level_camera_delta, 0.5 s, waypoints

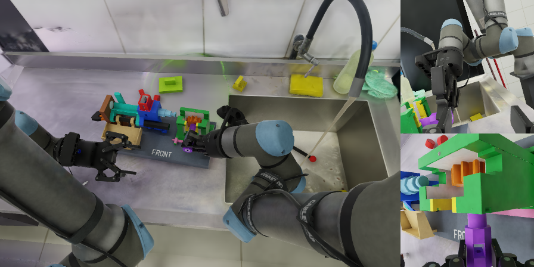R -60 681 330, -65 70 30, 69 71 -14, 29. L -203 636 269, 98 -5 -17, -15 27 -95, 67. Camera 1020, -4 88 48, 100 4 0

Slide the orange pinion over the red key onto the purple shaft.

R500500501500500500514 L500500500500500500499
